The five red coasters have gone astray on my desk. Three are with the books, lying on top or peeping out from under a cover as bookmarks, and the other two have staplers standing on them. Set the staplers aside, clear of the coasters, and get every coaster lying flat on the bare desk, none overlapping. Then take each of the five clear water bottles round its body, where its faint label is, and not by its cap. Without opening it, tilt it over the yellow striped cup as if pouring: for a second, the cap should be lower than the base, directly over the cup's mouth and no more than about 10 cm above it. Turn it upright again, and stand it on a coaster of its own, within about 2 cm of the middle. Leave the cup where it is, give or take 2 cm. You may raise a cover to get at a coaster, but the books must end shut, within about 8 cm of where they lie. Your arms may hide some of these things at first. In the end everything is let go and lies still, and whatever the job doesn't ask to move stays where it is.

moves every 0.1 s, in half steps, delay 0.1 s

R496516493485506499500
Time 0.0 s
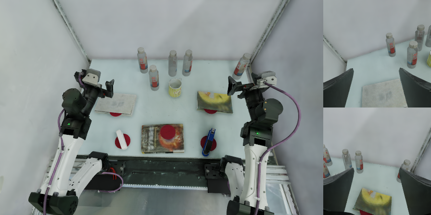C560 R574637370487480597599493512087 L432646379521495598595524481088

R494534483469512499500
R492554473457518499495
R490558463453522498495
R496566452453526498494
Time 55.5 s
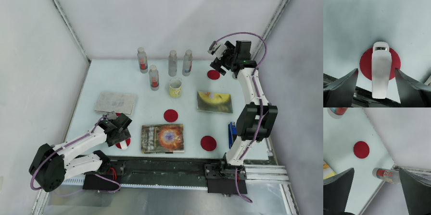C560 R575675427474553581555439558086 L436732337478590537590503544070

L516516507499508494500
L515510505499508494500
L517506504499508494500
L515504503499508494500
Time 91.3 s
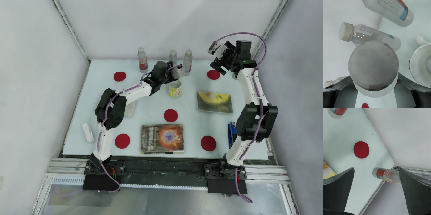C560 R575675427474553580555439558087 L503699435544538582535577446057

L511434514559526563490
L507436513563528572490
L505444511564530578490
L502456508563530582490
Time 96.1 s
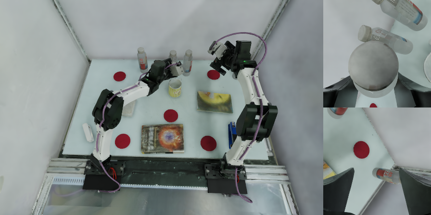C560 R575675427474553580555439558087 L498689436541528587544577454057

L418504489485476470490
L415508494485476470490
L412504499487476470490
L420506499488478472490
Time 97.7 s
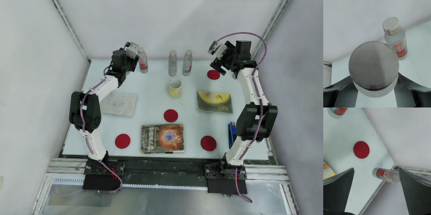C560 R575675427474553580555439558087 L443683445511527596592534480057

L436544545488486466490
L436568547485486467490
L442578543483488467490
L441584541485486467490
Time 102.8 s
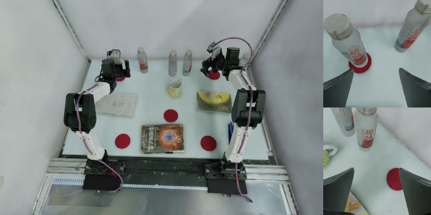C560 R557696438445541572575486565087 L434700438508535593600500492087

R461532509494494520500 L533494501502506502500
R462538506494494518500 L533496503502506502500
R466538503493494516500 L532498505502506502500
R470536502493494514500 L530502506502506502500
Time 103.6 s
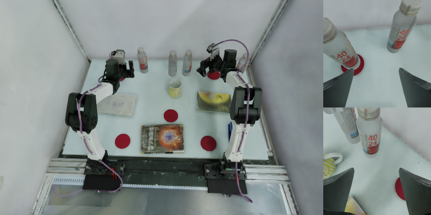C560 R553700441440536571575496566087 L439699439511533594599500488087

R475522499497494507500 L522504507
R479520496497494505500 L516500507
R479522496495494503500 L511502506
R481524496495496503500 L513502505
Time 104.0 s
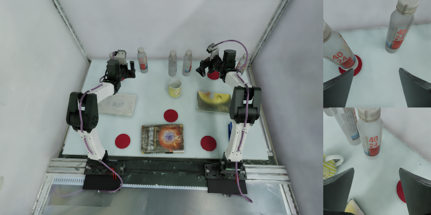C560 R552700442439534571575497566087 L441699439512532594599499487087

R481524496495496503500 L513504505
R485522495495496503500 L511504504
R491516496 L507504503
R497508497
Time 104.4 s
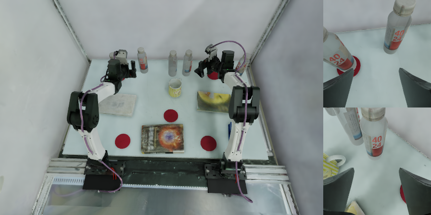C560 R550702441437535569574499567087 L442700440513532594599499486087

hold
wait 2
L498504498
L498504498
L498504498
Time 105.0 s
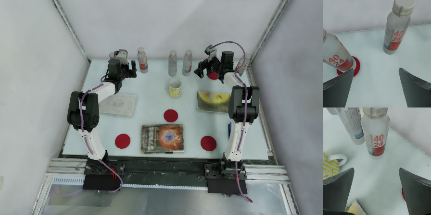C560 R550703441436535569574500568087 L443699440514532594599500486087

L498504498
L500504498
L500504498
R482510520
R463522539
R453528549
R444522563504500499500
R449504564508502498500
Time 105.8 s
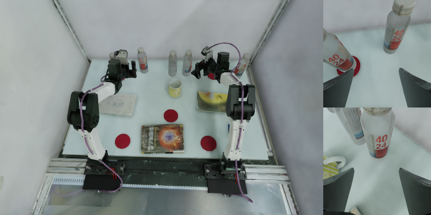C560 R543711444435537566572504569087 L443700440514532594599500486087

R463486563512504497500
R469480556510506498500
R476480548508506498500
R477482546506506499500
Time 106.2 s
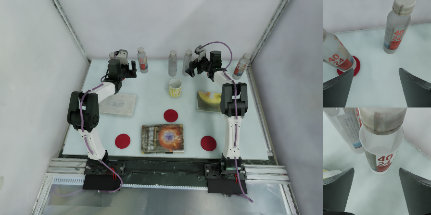C560 R537712452434535567571501570087 L443700440514532594599500486087

R485488534504506499500
R487492525500506498500
R488492521500506498500
R487488525
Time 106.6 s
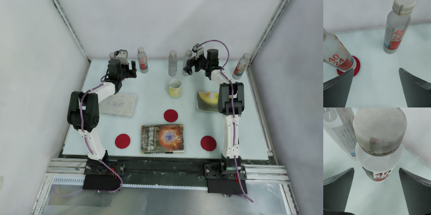C560 R535712455435534567572500570087 L443700440514532594599500486087

R487488523
R487490523
R486492521
R492492518
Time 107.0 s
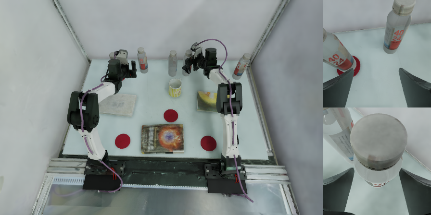C560 R533712458435534568572499569087 L443700440514532594599500486087

R495492513
R498490509
R500488510
R500486510
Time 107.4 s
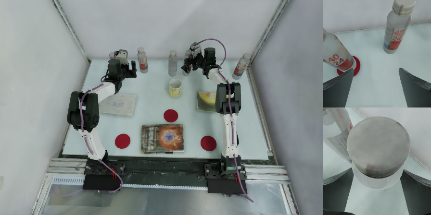C560 R532713458435534568572500569087 L443700440514532594599500486087

R500486510
R500488508
R498494502
hold
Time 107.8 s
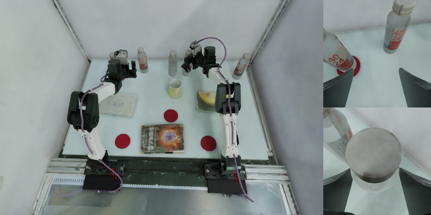C560 R532710460436534569573499568087 L443700440514532594599500486087

R500504498
hold
hold
hold
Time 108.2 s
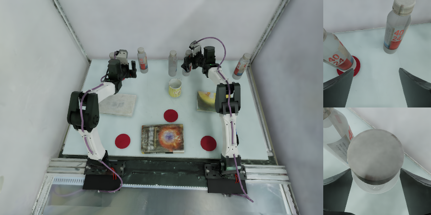C560 R532711460437535569573499568087 L443700440514532594599500486087

R500500500500500500460
R500500500500500500460
R500500500500500500460
R500500500500500500474
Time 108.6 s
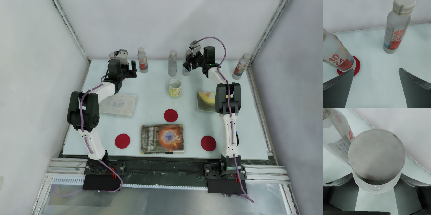C560 R532711460437535569573499568057 L443700440514532594599500486087

R500500500500500500474
R500500500500500500474
R500462500
R502422500
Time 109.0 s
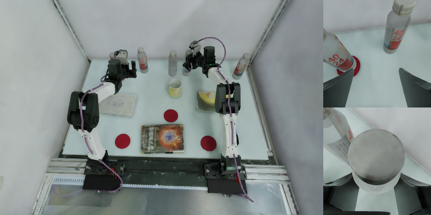C560 R532711460437535569573499568057 L443700440514532594599500486087

R503402487510500492490
R504384479527502484490
R503390465539504473490
R498378453550506465490
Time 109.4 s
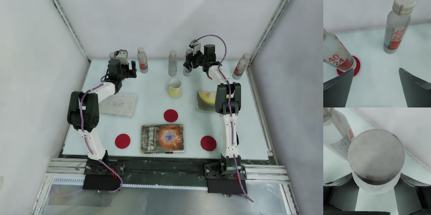C560 R533711456440542568575498566057 L443700440514532594599500486087

R491362457561506460490
R486358466567506459490
R490362472570508456490
R494368473570508454490
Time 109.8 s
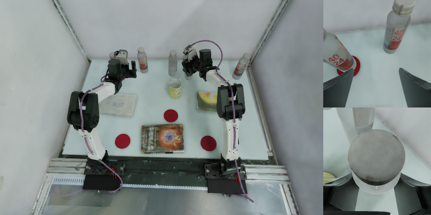C560 R530708447448545573573479565057 L443700440514532594599500486087

R498376472567510453490
R496378472565510451490
R502380489556508465490
R502382491552508468490
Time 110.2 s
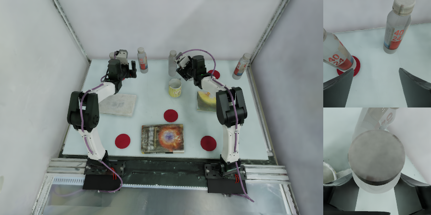C560 R527706438459545580563451560057 L443700440514532594599500486087

R507384494551508471490
R510392488549510471490
R504394491543506480490
R501392496542504485490
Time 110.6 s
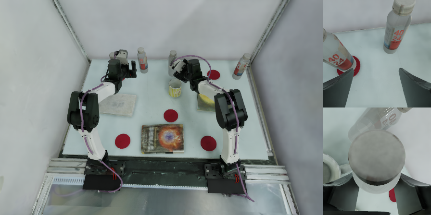C560 R527705436466544583556438555057 L443700440514532594599500486087

R503390497540504487490
R505394495540506485490
R502396491540506485490
R498396492540504485490
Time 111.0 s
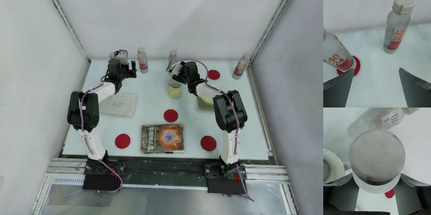C560 R526705434471543585550431552057 L443700440514532594599500486087

R499398494538504488490
R504396499544494468490
R507394505550484448490
R510394506554476429490
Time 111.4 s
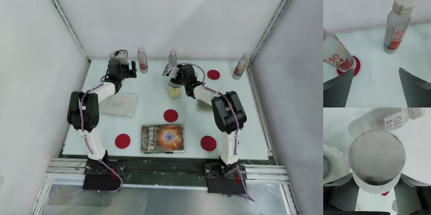C560 R525705432474542587536421549057 L443700440514532594599500486087

R508396507556472420490
R506394507557468414490
R504396507559466412490
R504396507559466412490
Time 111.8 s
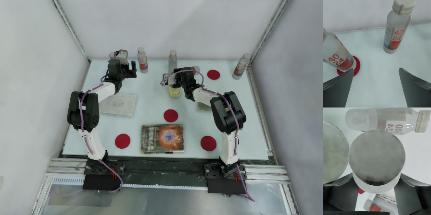C560 R526705432474542587494409542057 L443700440514532594599500486087

R502396508558466410490
R501398506551476436490
R501400506542484460490
R503404505537494482490
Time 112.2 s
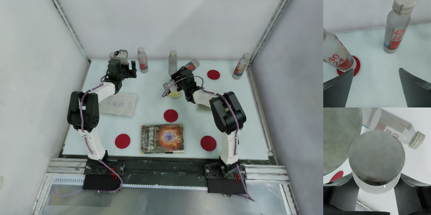C560 R526703432474541587457414527057 L443700440514532594599500486087

R505408505531498493490
R507412505529500500490
R507414503527500502490
R507418503526502505490
